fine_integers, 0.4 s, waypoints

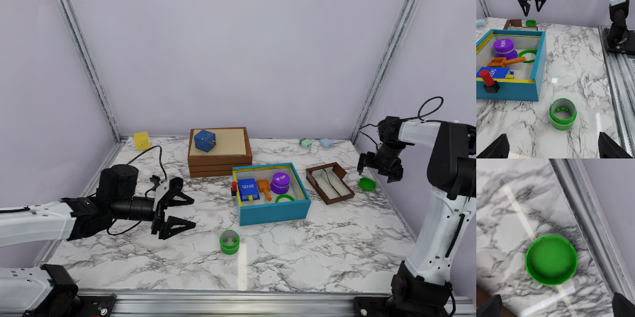R 423 -512 72, 22 -16 -96, -45 -89 4, 89. L 186 120 161, 17 -92 -35, -98 -19 3, 77. Camera -180 1 658, 76 -1 -64, 0 -100 1
42327,-51157,7161,29328,-6978,3889,8891,18550,11975,16104,16390,-13239,11086,7724

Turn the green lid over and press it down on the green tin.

42975,-51179,6774,29775,-6739,3941,8940,18539,11980,16084,16398,-13239,11078,7726
